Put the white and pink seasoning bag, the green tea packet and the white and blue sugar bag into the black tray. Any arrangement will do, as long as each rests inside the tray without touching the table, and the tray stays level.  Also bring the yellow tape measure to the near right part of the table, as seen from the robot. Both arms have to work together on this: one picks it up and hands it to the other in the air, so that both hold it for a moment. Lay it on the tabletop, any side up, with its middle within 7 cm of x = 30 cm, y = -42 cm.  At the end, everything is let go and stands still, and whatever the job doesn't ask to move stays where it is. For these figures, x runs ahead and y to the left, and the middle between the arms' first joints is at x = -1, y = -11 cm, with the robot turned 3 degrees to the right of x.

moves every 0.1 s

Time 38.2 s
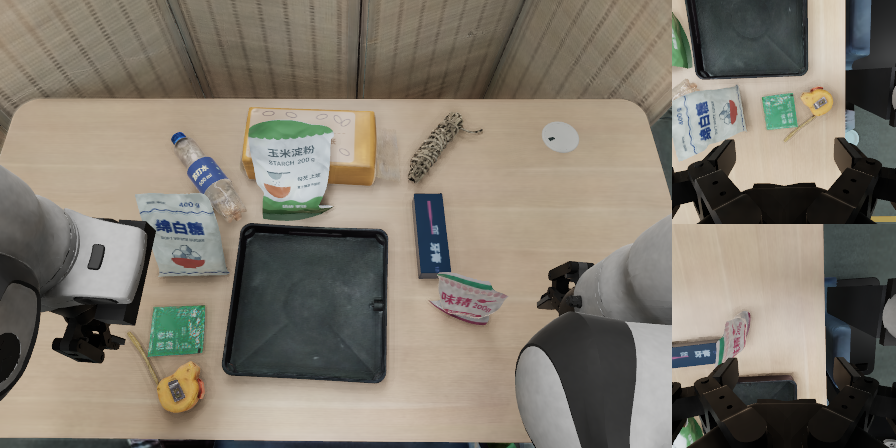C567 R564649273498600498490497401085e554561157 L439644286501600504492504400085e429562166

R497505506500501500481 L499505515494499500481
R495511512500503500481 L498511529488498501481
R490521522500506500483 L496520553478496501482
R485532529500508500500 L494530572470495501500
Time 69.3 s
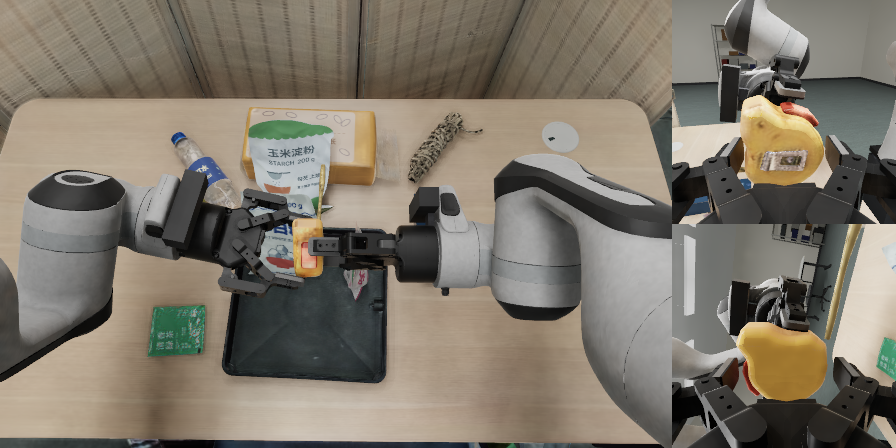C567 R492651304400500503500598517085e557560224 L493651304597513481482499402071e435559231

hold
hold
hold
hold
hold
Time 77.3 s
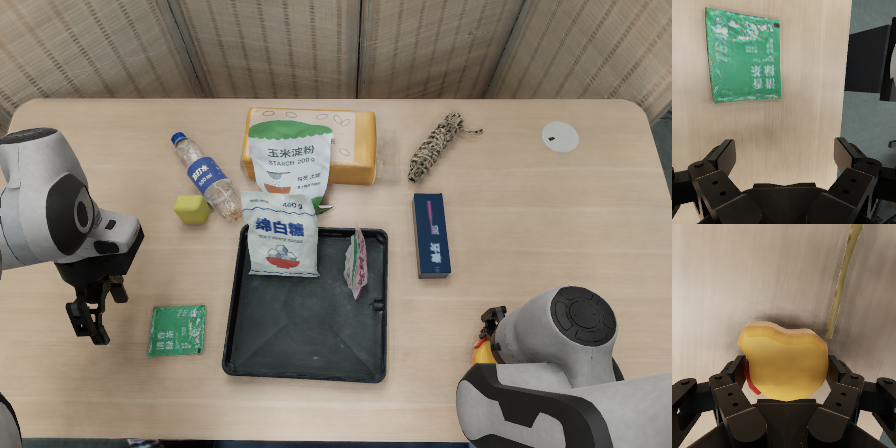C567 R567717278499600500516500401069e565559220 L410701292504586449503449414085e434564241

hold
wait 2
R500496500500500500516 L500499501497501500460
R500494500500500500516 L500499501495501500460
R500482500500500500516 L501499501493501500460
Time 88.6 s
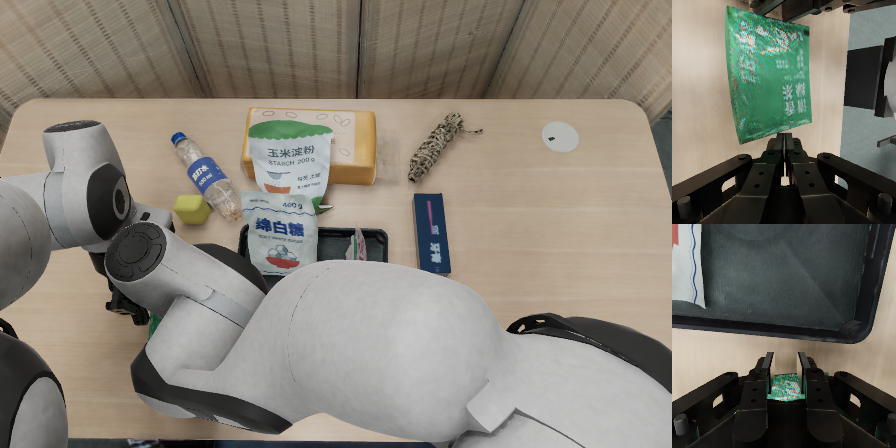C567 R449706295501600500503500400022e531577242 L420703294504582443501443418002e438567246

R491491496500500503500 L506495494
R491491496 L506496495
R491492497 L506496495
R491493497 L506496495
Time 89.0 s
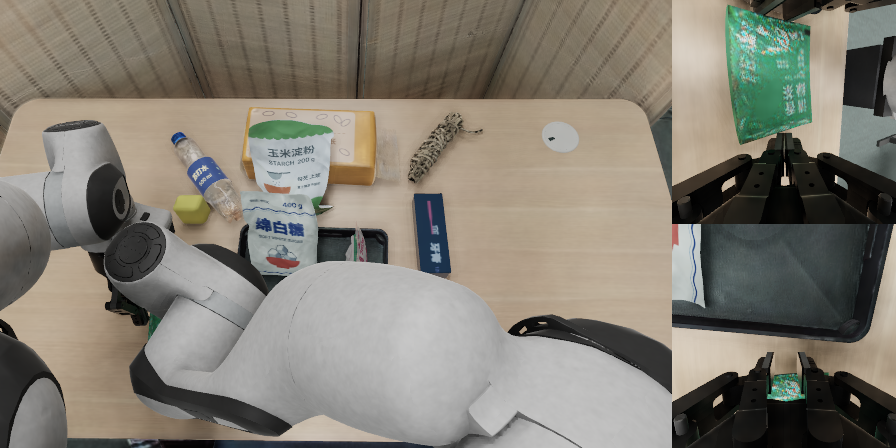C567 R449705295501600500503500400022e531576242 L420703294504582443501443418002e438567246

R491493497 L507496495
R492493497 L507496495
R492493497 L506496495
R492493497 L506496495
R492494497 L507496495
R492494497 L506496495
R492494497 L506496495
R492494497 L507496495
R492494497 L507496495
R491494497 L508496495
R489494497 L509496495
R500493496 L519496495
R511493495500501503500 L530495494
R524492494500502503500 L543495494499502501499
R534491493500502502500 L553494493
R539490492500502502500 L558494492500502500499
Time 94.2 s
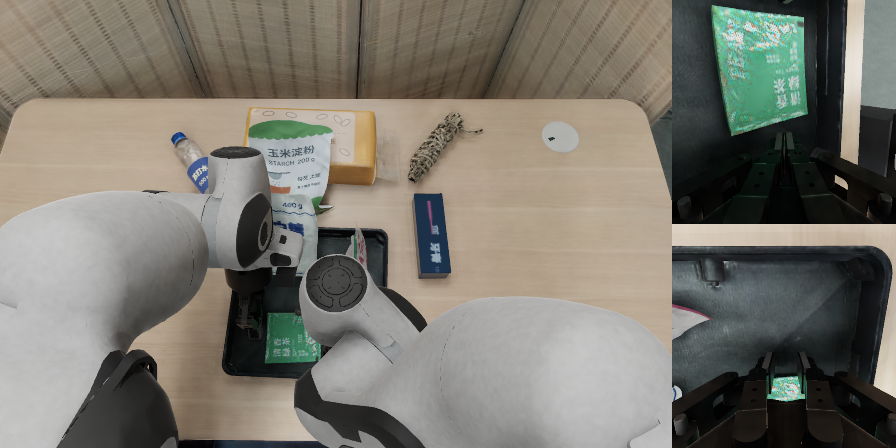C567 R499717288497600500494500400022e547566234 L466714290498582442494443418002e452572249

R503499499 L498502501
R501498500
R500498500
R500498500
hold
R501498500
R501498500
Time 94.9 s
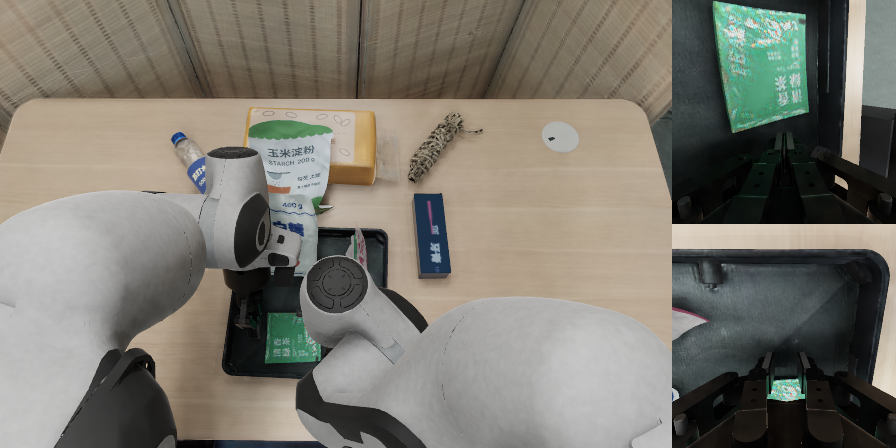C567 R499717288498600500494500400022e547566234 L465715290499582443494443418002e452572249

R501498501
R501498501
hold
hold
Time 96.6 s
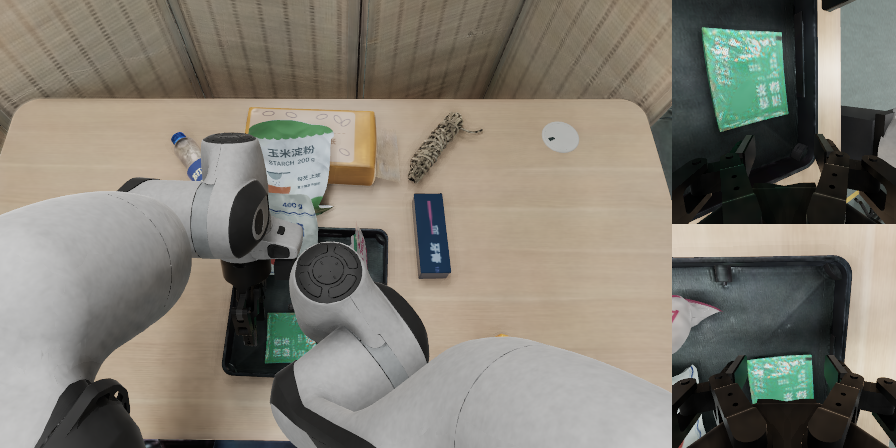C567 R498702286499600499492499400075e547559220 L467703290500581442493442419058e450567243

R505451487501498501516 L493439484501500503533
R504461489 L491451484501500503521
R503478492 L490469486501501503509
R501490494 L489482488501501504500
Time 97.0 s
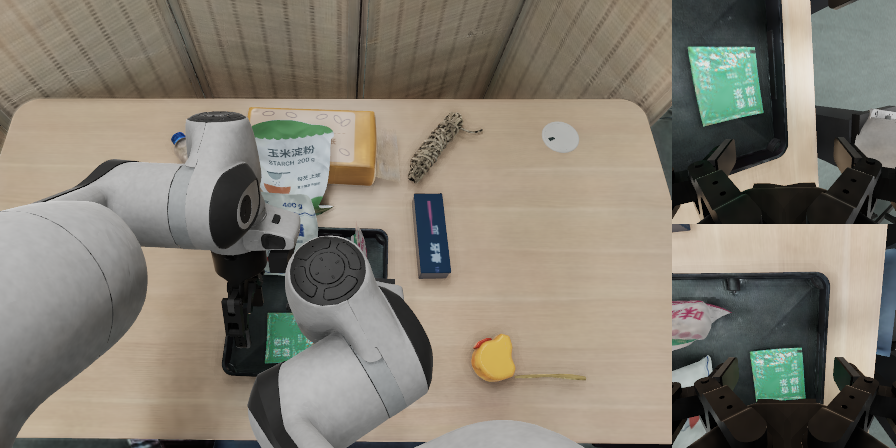C567 R500690284501600501493501400085e546555204 L468691288502582443492443418085e445562235

R498498495499499503500 L489490490500501505500
R496502495498499503500 L490492491500501505500
R495502496499499504500 L490492493500501505500
R495501497499499504500 L491492494501501505500
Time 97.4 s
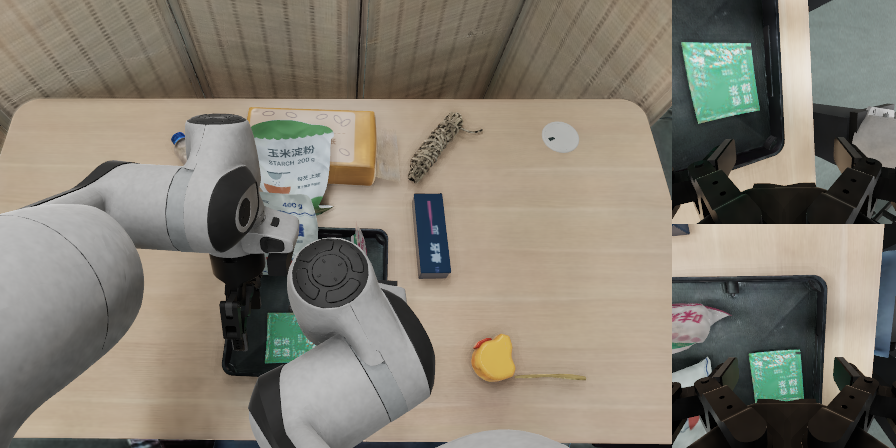C567 R501690284501600500492501400085e546555203 L467691287500582442493442419085e445561234

R495500498499499503500 L493491494501500503500
R496500499 L496492495
R496500500 L498494496
R497500500 L499496498
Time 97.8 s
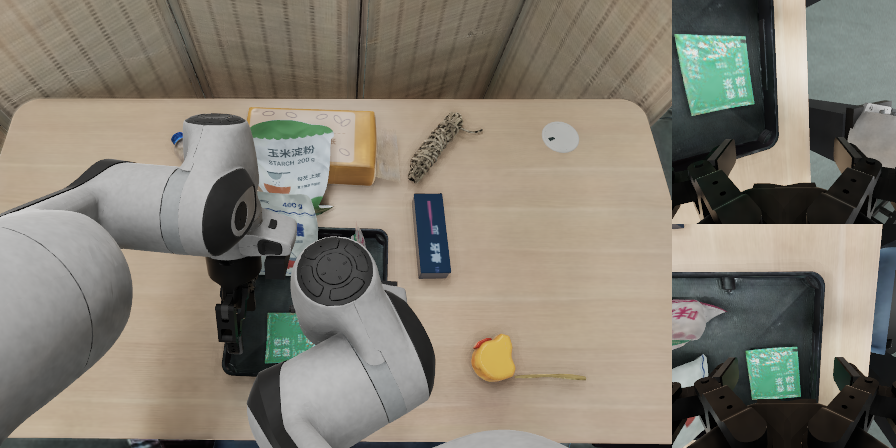C567 R500690283499600499493499400085e546555203 L466688285498582443494443418085e444560232

R498500500
hold
L500503501
L500503501
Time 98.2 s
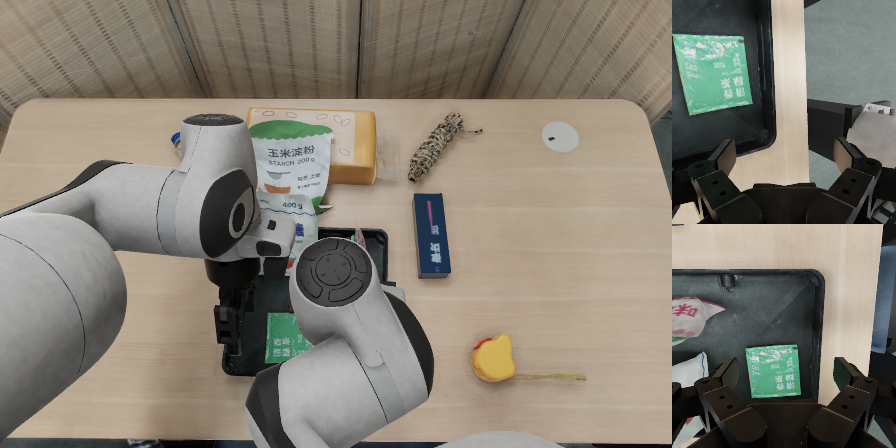C567 R499690283498600500493500400085e545555203 L465688285498582443494443418085e443560231

L500503502
L500503502
L500502502
L500502502
L500502502
L500502502
L500502502
L500502502
L501502502
L501502502
L501502502
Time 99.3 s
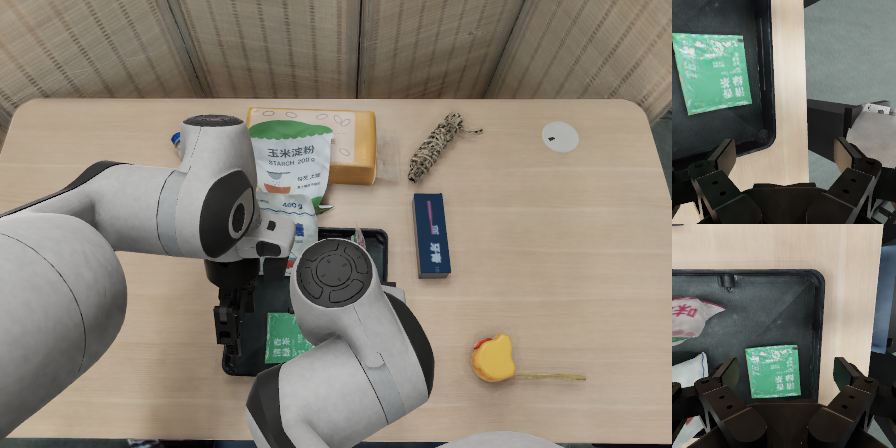C567 R499690283498600500493500400085e545555203 L465688285498582443494443418085e443560231

L501502503
L501501503
L501500503
L501500502
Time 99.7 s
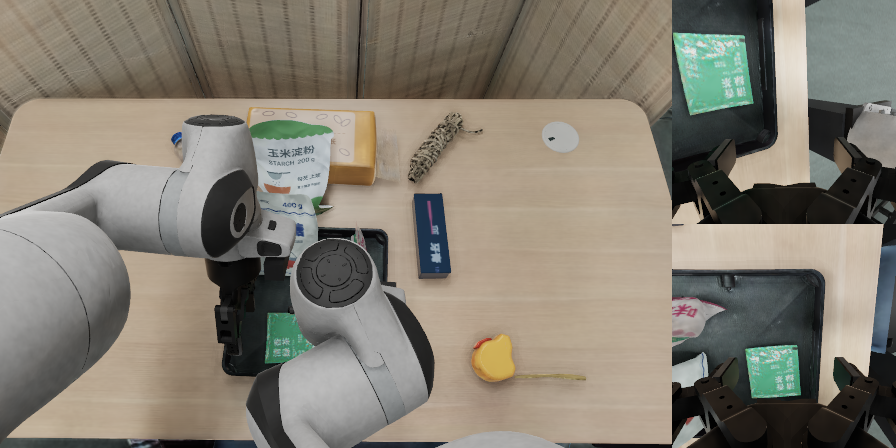C567 R499690283498600500493500400085e545555203 L465689285498582443494443418085e443560231

done
